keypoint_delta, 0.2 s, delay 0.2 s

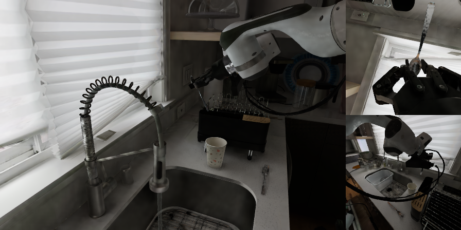R 87 222 937, -71 52 48, -43 23 -88, 32. Camera 557, 0 36 93, 100 0 0

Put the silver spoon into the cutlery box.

R494516562484505472512492528
